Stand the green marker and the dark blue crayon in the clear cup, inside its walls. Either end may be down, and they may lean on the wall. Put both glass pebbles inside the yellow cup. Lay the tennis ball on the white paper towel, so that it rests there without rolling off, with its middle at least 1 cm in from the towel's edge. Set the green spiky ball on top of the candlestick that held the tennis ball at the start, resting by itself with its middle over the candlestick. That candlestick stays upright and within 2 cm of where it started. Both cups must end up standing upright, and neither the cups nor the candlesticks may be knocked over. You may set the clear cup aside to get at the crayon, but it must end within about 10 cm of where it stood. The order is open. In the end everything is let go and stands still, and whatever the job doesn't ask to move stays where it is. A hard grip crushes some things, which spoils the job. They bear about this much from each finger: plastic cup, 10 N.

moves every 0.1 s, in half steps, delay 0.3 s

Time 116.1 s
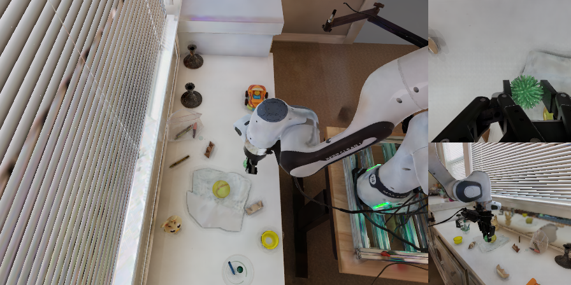C563 R532723345493600501489500401040e634592332

R424494585503498511490
R424494585503498511490
R424494585502498513490
R424494588502500513490
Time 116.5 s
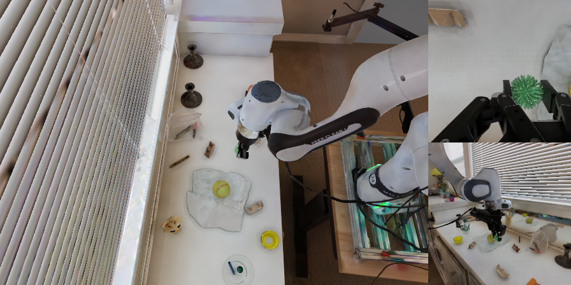C563 R526721356489599501489500401040e631593334

R424494588502500513490
R424496591503500511490
R423496589503498511490
R423496589503498511490
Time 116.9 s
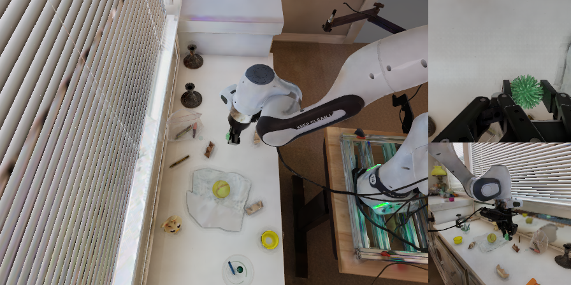C563 R518718368483599501490499401040e626595337

R423498589502498513490
R421498591503498511490
R423498592503500511490
R423500592503500511490
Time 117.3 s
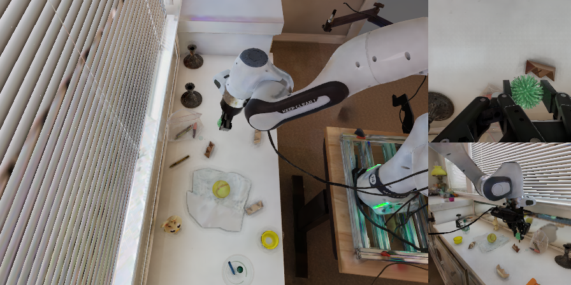C563 R509715382477597502490499401040e621598341

R421502591503500511490
R423504589502498510490
R423508589502498510490
R423510589502498510490
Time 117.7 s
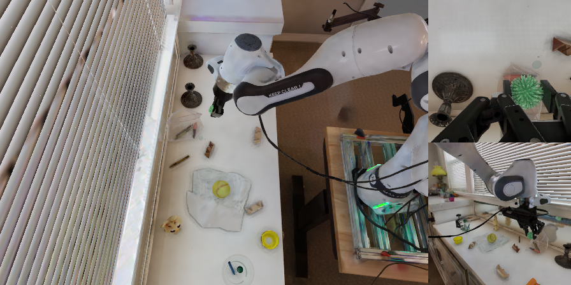C563 R502713395472596503490500401040e616602346

R424512588502498510490
R423512587499498510490
R423514587499498510490
R424514585499498510490
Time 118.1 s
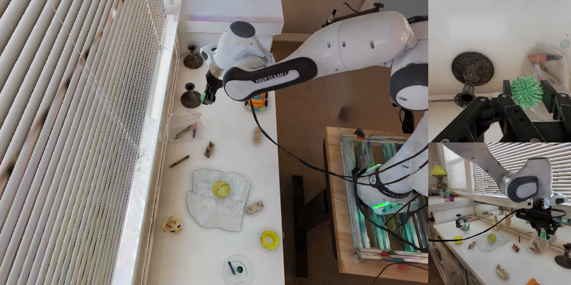C563 R494712408467594504490500401040e610608352

R436514564500498506490
R443524554500498506490
R447530544
R451534539500498506490
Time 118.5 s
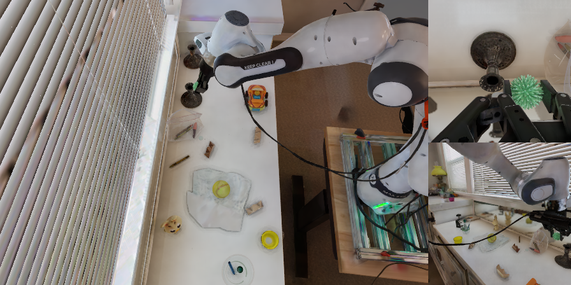C563 R487712420463593504490500401040e606614357

R457534536
R461530532
R467524523
R472524515
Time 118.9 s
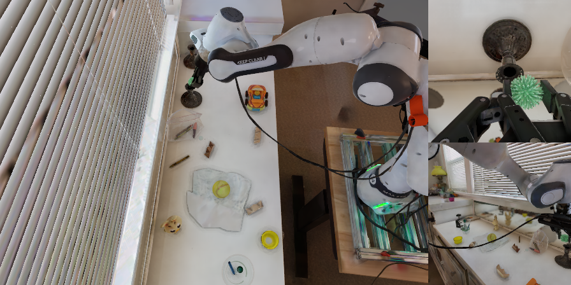C563 R483715425461592504490500401040e603619361

R478526506
R482530502
R483532500
R484532502
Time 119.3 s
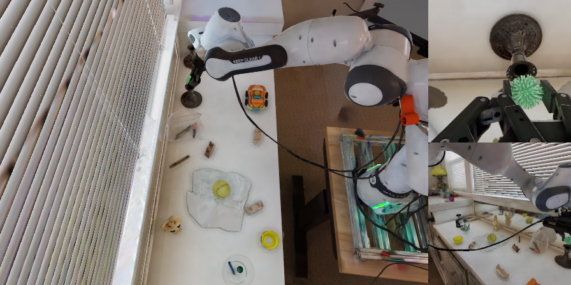C563 R481717427461592504490500401040e601622363

R484526502
R485520505
R485514505
R485512505
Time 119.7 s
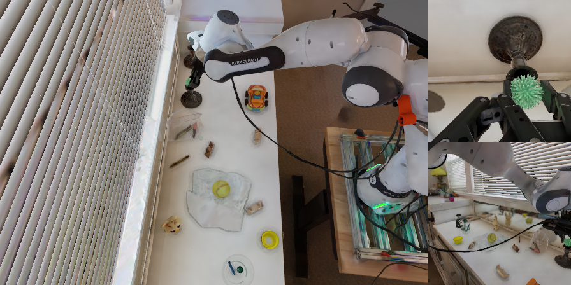C563 R481720427461592503490499400040e600623363

R483512503502500504516
R483512503502500504516
R485512505502500504516
R490510504501500501510
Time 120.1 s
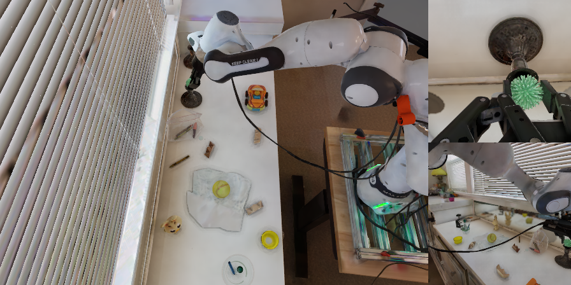C563 R481720427461592503490499400040e600624363

R493506504
R497500503
hold
hold
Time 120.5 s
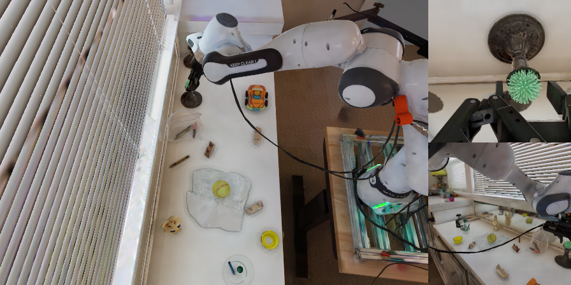C563 R479722427460592503490500400056e599625364

hold
hold
R504500498
R504500498
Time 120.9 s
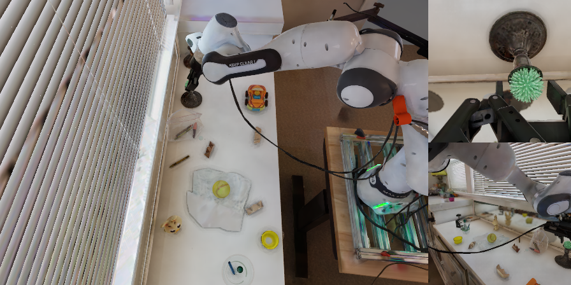C563 R479721428460591504490500400056e599625363

R504500498
R504500498
R504500498
R504500498
R504500498
R504500498
R504500498
R504500498
R504500498
R504500498
R504500498
R504500498
R504470498
R503440497
R528436482498506496500
R556444468497514492500
R570462459496520490500
R582486446495524487500
R586500436494526486500
R589506430495528485500
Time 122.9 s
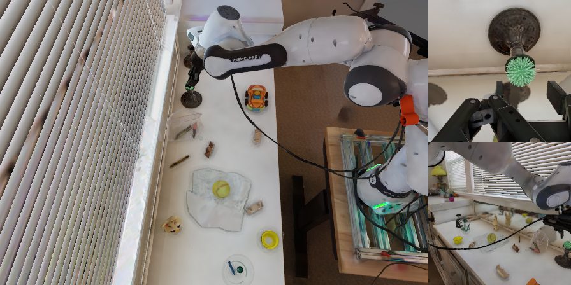C563 R482713426461592504487499401056e602620361

R579510423497530486480
R567512415498530487480
R557512411497530489484
R545516407497530489494
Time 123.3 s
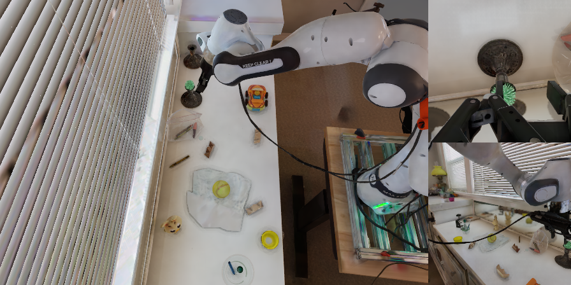C563 R493714417469595505475496403052e607612354

R538516409498530490500
R530516410498530490500
R518522412498532490500
R507528415497534489500
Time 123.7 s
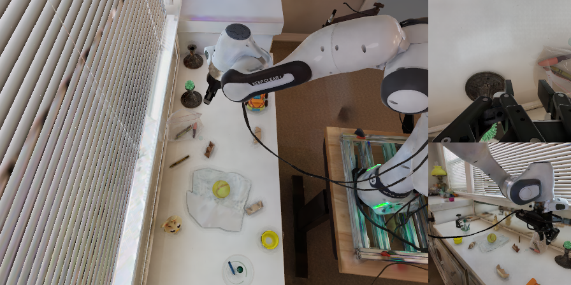C563 R501718401478597505460496409036e610606347

R498534418498534487500
R483542431497534486500
R469544448497530486500
R460546467498528487500
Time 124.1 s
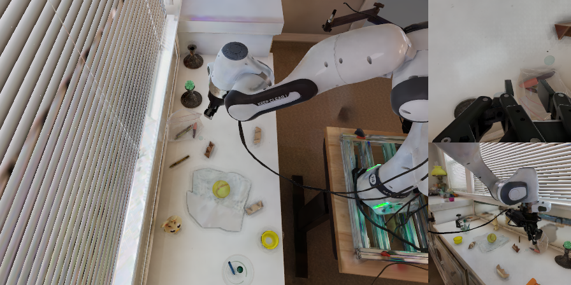C563 R503723387484599506446496416036e609605342

R453542483500524489500
R452536493501520493500
R452530498501516493500
R455526501503512494500
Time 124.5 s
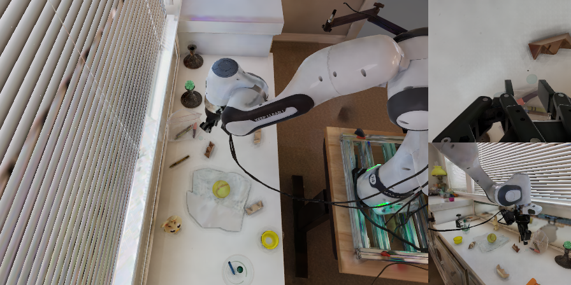C563 R502728379490599504436497423036e606607339

R458520501501510496500
R459518502501508496500
R460518501501508496500
R462516499501508496500
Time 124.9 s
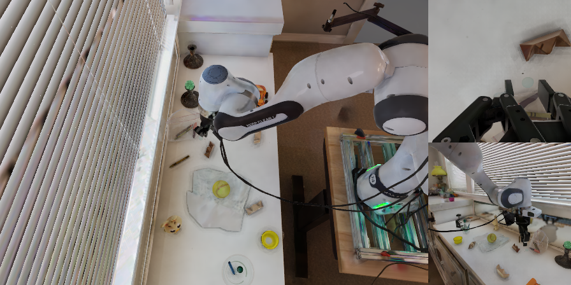C563 R498732378493600504432498427036e602611339

R462516499501508496500
R467514499500506497500
R470510502
R475508503
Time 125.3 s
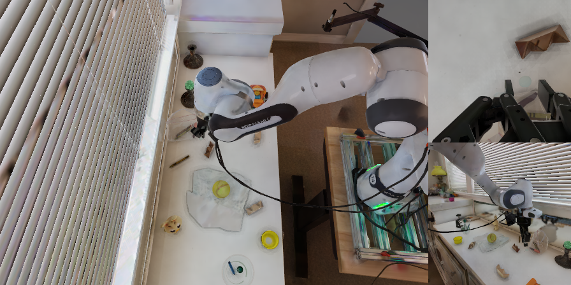C563 R496734378495600504430499429036e599613339

R476504502
R479504502
R479504502
R480504500
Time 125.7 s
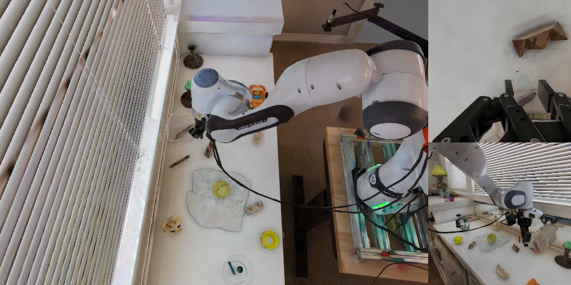C563 R495734378495600504430500429036e598615339

R486504500
R490504499
R496502499
hold
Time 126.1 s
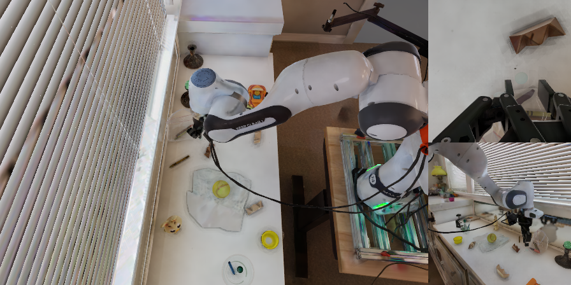C563 R493735378496600505429500430036e597616339

R501496499
R504496498
R504496498
R504498498
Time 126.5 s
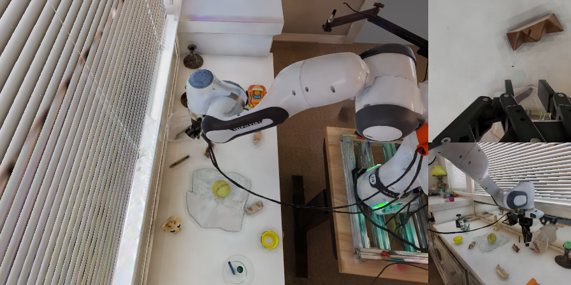C563 R492735378496600505429500430036e596617339

R503498497
R503498497
R504498498
R504498498
R504498498
R504514498
R504526498
R503536500
R501540501
R497540503
R493534504
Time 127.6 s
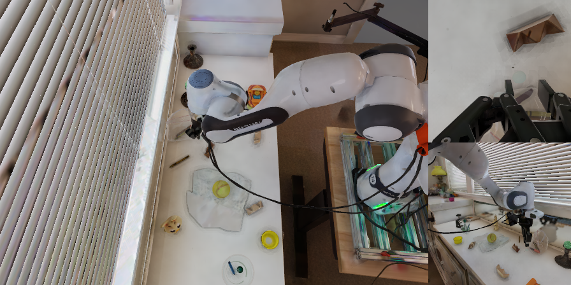C563 R493737378497600504428501430036e596618339

R492530503
R490530504
R490530504
R490526504
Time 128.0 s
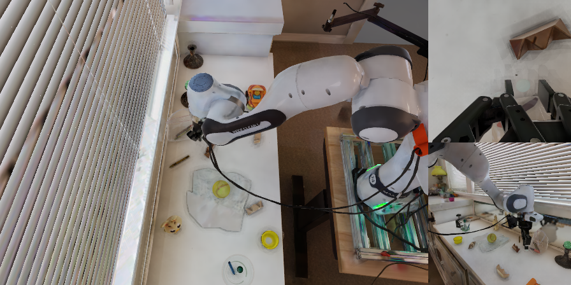C563 R494741378498600504428501430036e595619340

R490524502
R490520502
R489518503
R490514502
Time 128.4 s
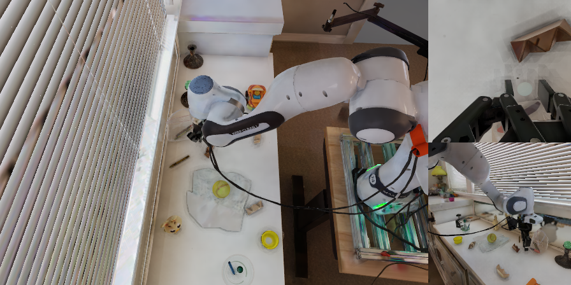C563 R494743378498600504428501430036e594620340

R490514502
R490512502
R490512502
R493512502
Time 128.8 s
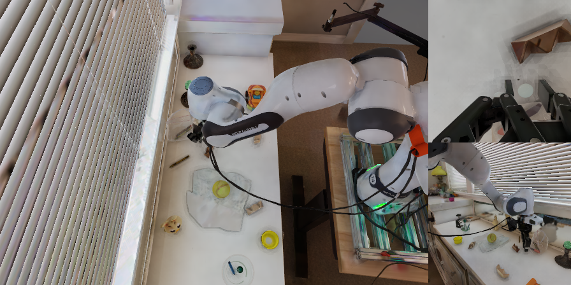C563 R494743378498600504428501431036e593620340

R494508500
R497504500
hold
hold
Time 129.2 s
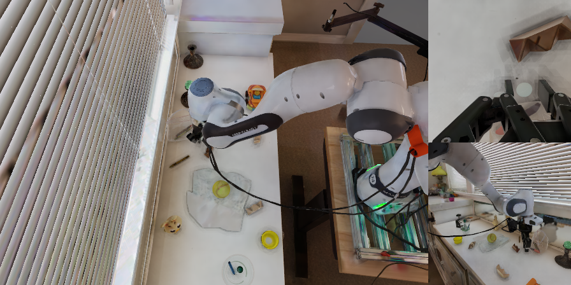C563 R493745378496600505428500430036e593621340

hold
hold
hold
hold
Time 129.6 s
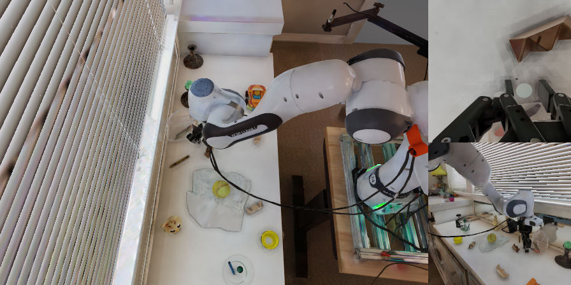C563 R493745378495600505429500430036e593621340

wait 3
R500496500500502500464
R500496500500502500464
R500498500500500500467
R501498501501500499478
R501500501501500499482
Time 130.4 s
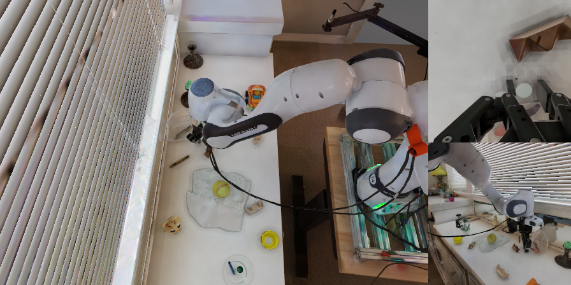C563 R492745378495600504429500430022e593621340

R503500500501500499482
R503500500501500499482
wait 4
R503456500
R501410501
R503414503
R504434504
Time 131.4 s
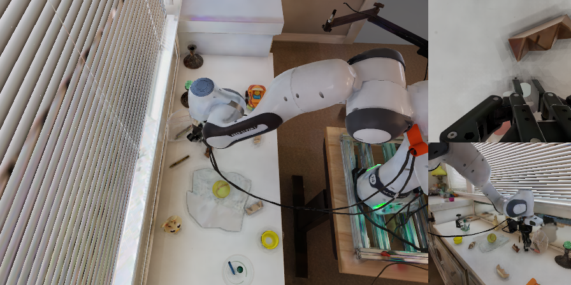C563 R492743378495600504429500430018e594619340

R507468504
R509496505
R509510505
R507510504
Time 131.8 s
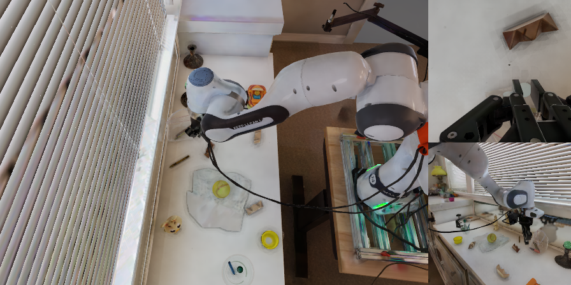C563 R491732377494600503429498430018e597616340

R503506503
R499504501
R496502502
R496500502
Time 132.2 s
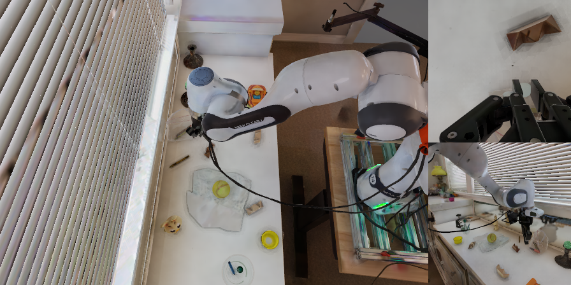C563 R493733378496600505429501430018e597616339

R496500502
R496500502
R496500502
R496500502
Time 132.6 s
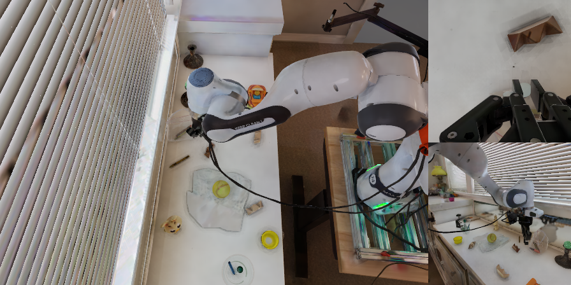C563 R493733378496600505429501430018e598615338

R496500502
R496500502
R496500502
R512470473
R530440446499496501490
R545426424499494499490
R562420412497494497490
R574424411497494497490
R583438410496494496490
R587452412496494496490
R588462410497494494490
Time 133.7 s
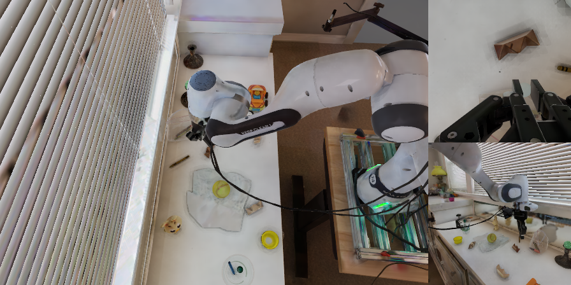C563 R494725367495600505431500428018e603610335

R587472409497494494490
R586480405496494496490
R584486406496494496490
R583492408497494497490
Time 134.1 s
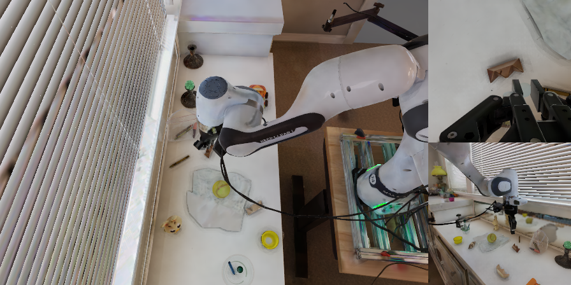C563 R504719354496600505433501426018e612602331

R579496409
R577500411497494500490
R574500411497494500490
R574500413497494500490
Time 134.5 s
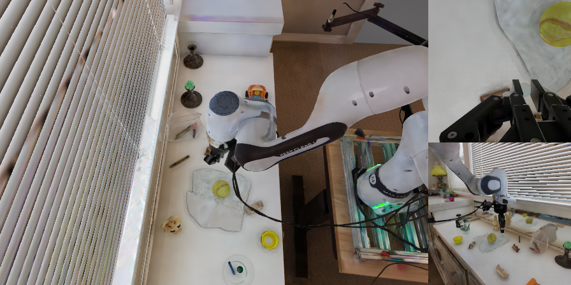C563 R512720340498600504435501424018e618598329

R573500415
R573500415499494501490
R573500415
R573500415499494501490
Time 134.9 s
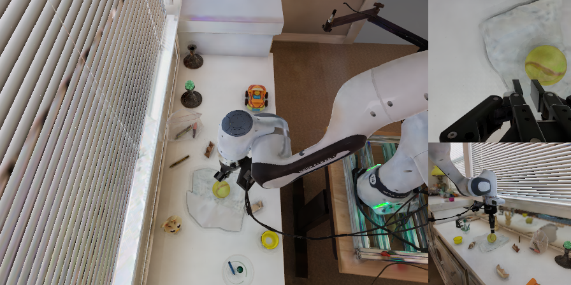C563 R519721329499600503437501422018e623596327

R572500416
R570500418497494500490
R570500418
R569502419497494500490
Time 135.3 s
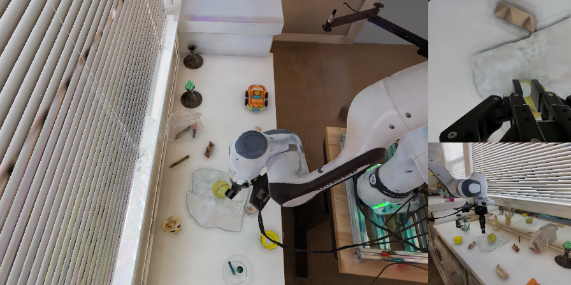C563 R527723316499600502439501421018e627594325

R569506419
R567506421499496501490
R567510421499496501490
R563510425499496501490
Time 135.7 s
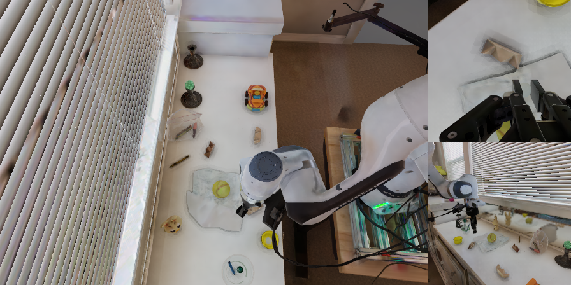C563 R535725303500600502441501419018e630593323

R559510435499496501490
R550508448
R543504461499496501490
R535502469
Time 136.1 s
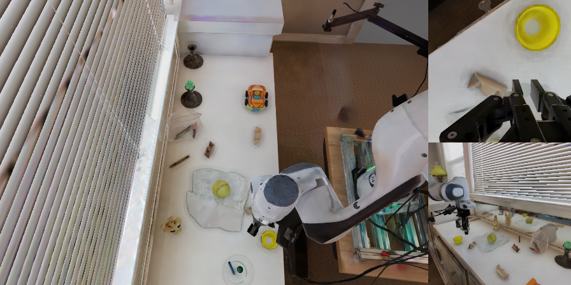C563 R543729289500600501443501418018e632592320

R531502477
R526500481
R525500482
R522500485499498499490
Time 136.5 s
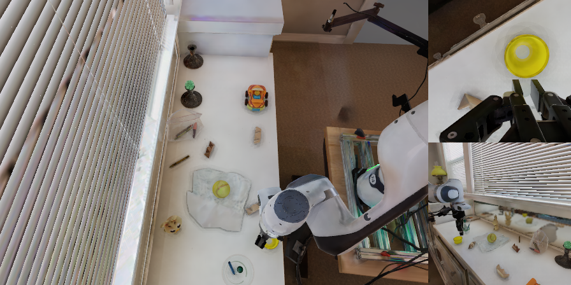C563 R546730284500600501445501417018e633592319

R522500485
R522500485
R521502487
R518500490
